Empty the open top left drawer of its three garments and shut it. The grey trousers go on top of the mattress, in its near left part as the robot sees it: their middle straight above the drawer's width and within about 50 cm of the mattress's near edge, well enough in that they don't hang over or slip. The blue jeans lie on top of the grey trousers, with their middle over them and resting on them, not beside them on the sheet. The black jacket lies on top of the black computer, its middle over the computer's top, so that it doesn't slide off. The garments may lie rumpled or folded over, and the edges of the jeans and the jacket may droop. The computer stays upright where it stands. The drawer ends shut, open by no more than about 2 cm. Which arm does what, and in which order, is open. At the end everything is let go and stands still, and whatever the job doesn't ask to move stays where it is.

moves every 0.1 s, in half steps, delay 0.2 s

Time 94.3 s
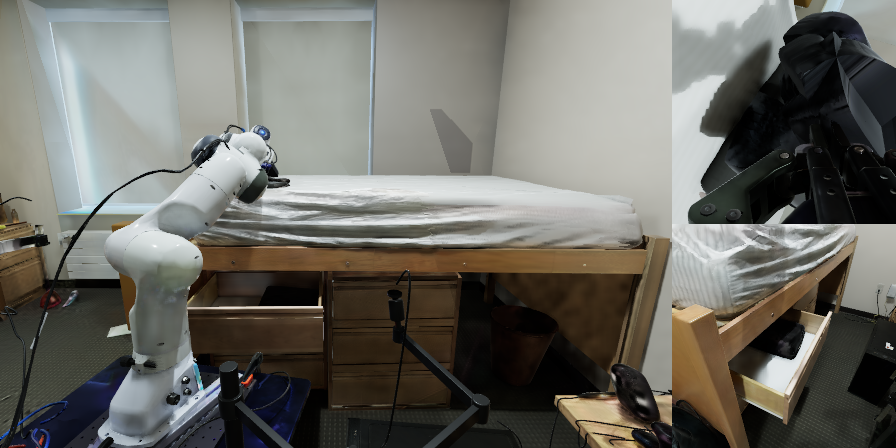C513 R387520646456539581459411521009e422515480

R508524493499496497491
R506520492
R504518493
R502520492
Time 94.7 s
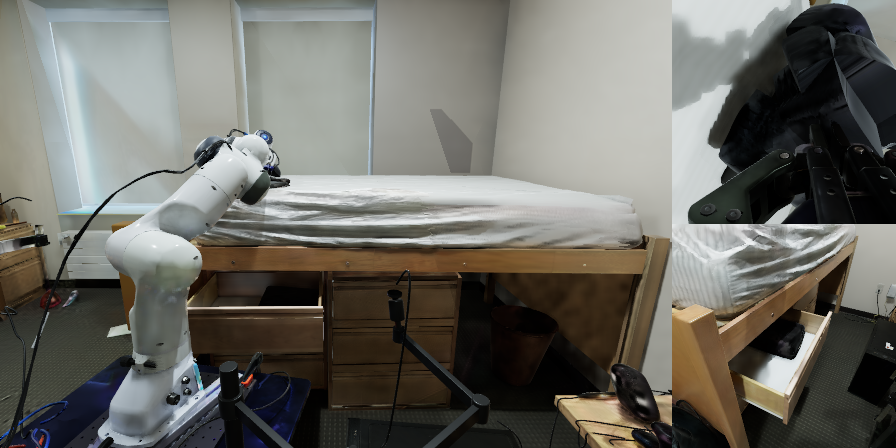C513 R390524647457540581459411522009e424516480

R506518492
R509518491
R506514492
R506510492
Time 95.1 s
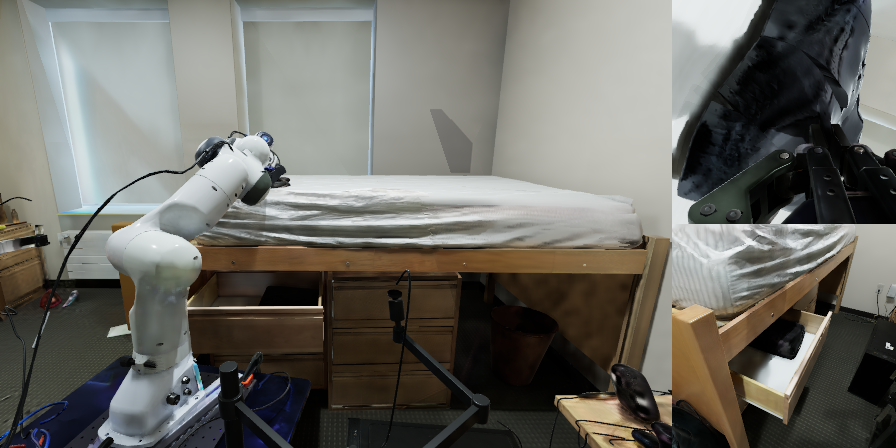C513 R390527647457541581459411523009e424516480

R504508493
R504508493
R504508493
R504508493
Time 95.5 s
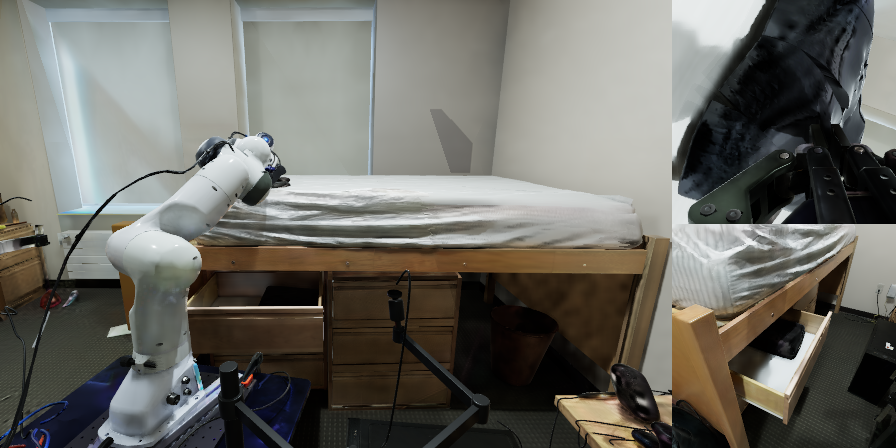C513 R390527646457540581459411523009e425516480

R504508493
R503506495
R500506496
R497506496
